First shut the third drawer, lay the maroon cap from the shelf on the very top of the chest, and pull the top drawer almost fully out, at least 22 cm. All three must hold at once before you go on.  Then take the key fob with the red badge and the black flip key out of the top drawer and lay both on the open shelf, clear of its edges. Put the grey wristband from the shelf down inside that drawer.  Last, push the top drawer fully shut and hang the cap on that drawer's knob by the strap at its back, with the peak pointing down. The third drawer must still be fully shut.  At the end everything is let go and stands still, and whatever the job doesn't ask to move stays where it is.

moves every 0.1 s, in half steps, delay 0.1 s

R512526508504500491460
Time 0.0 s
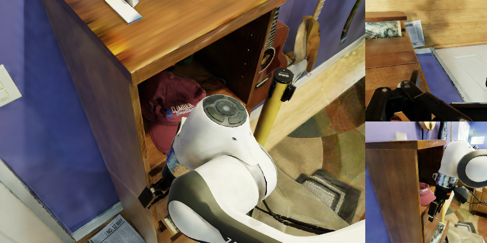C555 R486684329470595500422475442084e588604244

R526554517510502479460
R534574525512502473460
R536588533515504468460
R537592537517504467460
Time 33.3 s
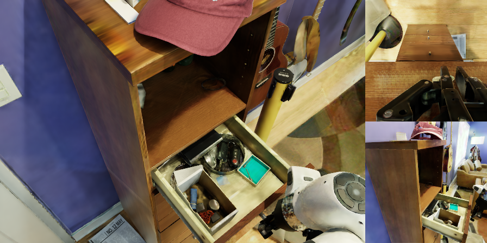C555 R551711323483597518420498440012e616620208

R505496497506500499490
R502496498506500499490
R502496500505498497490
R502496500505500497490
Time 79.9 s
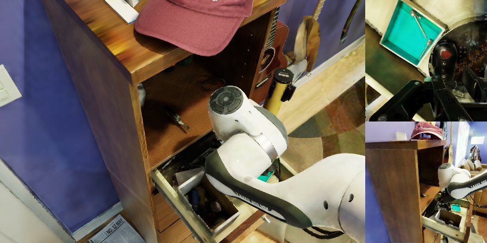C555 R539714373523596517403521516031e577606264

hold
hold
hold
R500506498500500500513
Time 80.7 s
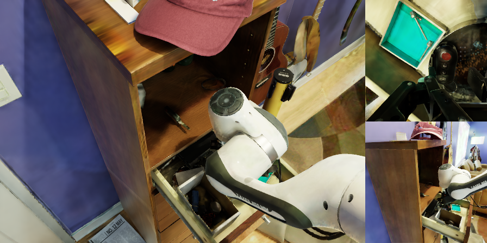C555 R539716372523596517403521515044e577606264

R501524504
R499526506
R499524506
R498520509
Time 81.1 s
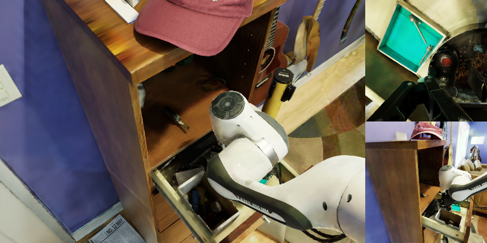C555 R539718372522596517403520514044e577606264

R500516508
R500514508
R500514508
R500514508
R500514508
R500512508
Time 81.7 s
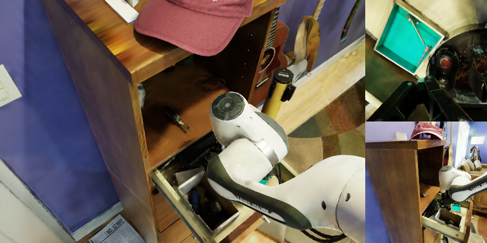C555 R539719372522596517403520515044e577606265

R502506508
R501500506
hold
hold
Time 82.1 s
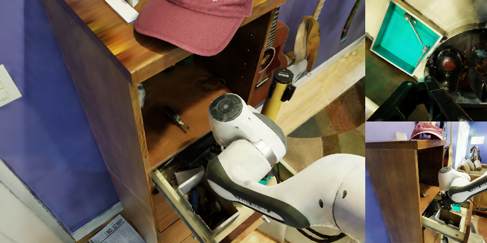C555 R539720372523596517403520515044e577606266

R500500502500500498460
R500500500500500500460
R500500500498500500460
R502500498498500500468
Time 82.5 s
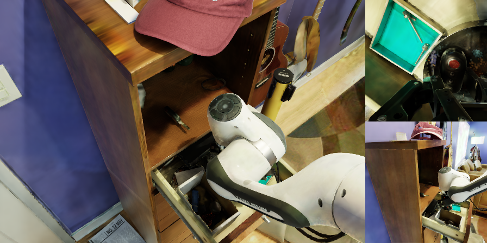C555 R539720373523596518403521515032e577606266

R502500498498500500469
R502500498498500500469
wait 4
R501482496
R501462494
R499446488
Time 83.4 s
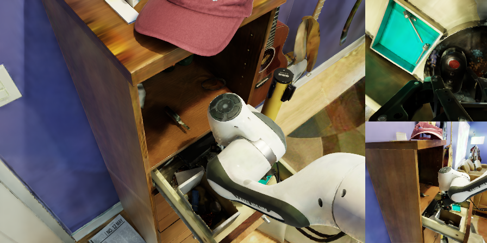C555 R540719373524596517404521516032e577606266

R498432484
R499426476
R501424467
R499438469
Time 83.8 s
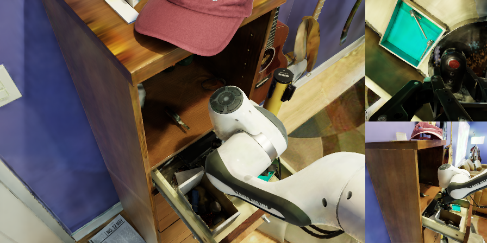C555 R540714372524596516404521516032e577606264

R498454474
R499468478
R500478482
R500480482
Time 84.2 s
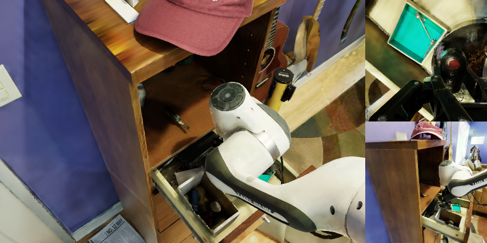C555 R540710371524596516404521516032e578605261

R500482484
R501486485
R502492489
R501498496
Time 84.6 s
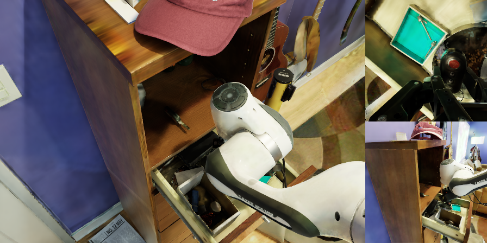C555 R540707368523596517403521515032e579605258

hold
R499504504
R497504505
R497502505
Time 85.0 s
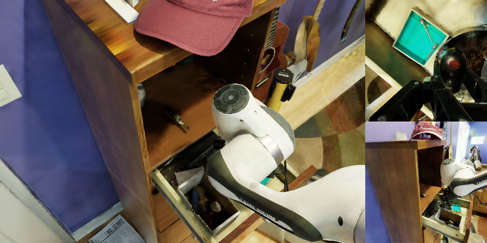C555 R540708368523596517403521515032e579604257

R497502507
R497502507
R497502507
R497502507
R497502507
R487460507510488500490
R477418509518476500490
R468380511529466502490
R465358510535462500490
R454370525537460500490
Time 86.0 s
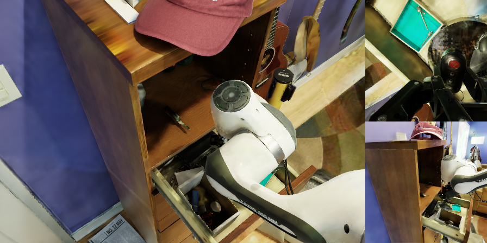C555 R534693371517594530402517502032e581604252

R442392542536460498490
R435434558532466497490
R431468569526472496490
R430488573522476497490
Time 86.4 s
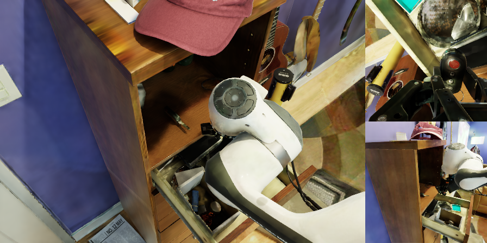C555 R526682376511589545402517491032e581604248

R426498580520478498490
R423500585518478498490
R423500585518480498490
R443498564514486499490
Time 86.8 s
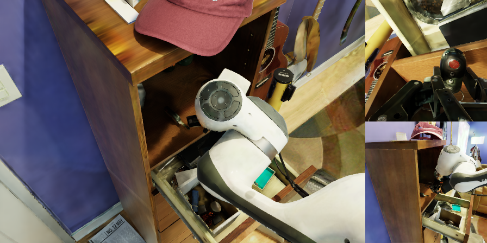C555 R517682386507585552404519482032e579604255

R447498557512488499490
R452498550510490500490
R453496547510490500490
R455498545510490500490
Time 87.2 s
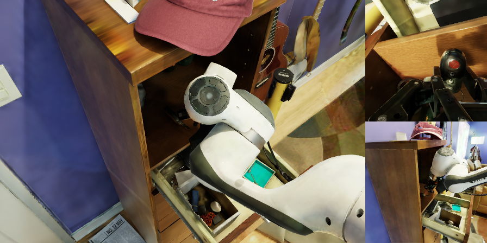C555 R511683392504584555405520477032e576606262

R460498540510492500490
R468498530508494498490
R474502522504496499490
R478504519
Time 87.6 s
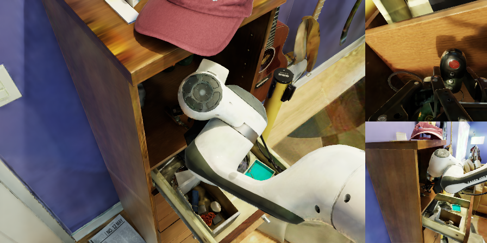C555 R507684396503583556405520475032e575607267

R479506517500498498490
R481508517
R481510515497500497490
R484508512
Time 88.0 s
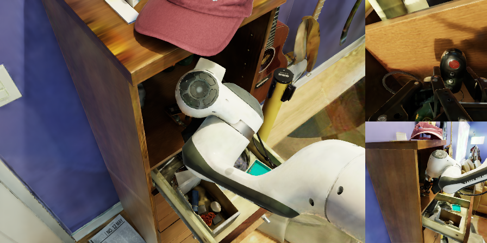C555 R506687398503584554405519475032e574608269

R485502507
R489498505
R490496502
R492496500
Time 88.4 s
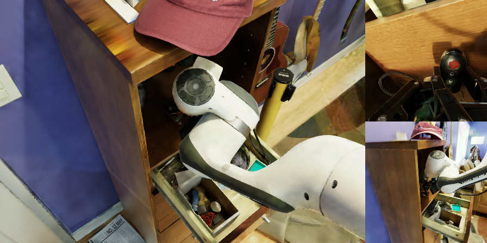C555 R505687399503584554405520475032e573608271

R492496500501498496514
R494496499502498498509
R496496501502498498509
R501498504
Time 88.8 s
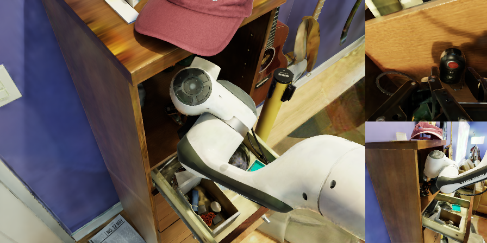C555 R504687398503584554405520474041e573608271

R503500503
hold
hold
hold
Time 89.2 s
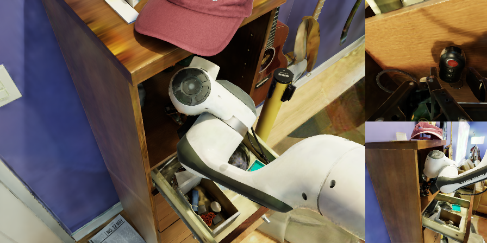C555 R504687399504584554406521474041e573608271

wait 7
R494490491504496501500
R484480483509490504500
R474482477509492504500
R469484470507492503500
R472492465505496503500
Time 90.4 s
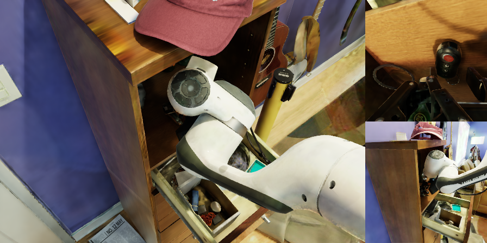C555 R501685398502583556407521472041e573608271

R481496471
R486498474
R490498475
R488498474
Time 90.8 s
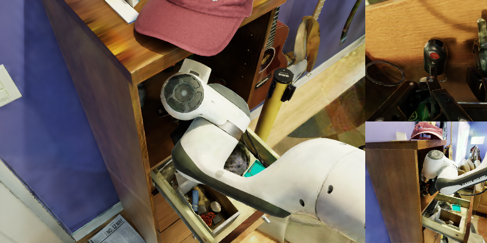C555 R498685397501582557407521470041e572608271

R486498472
R486498472
R488498476
R495498479
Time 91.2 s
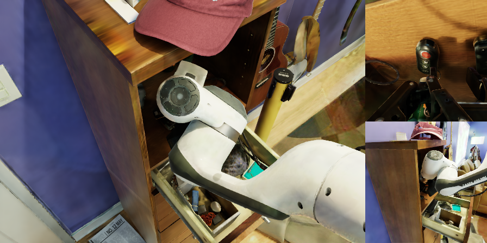C555 R495684395500582557407521470041e572608270

R500498482
R502500483
R504500483
R504500483
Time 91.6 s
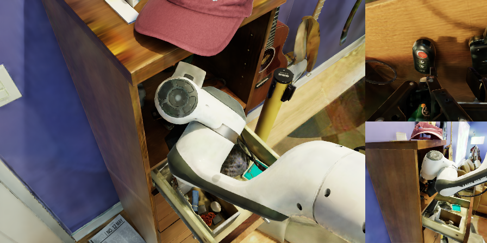C555 R495684395500582557407521470041e572608270

R505498485
R505498487
R504498491
R503498495
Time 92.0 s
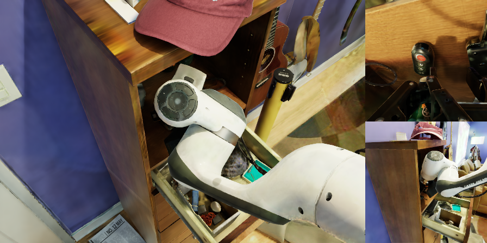C555 R495684393500582558406520471041e572608269

hold
hold
R498502502
R497502505
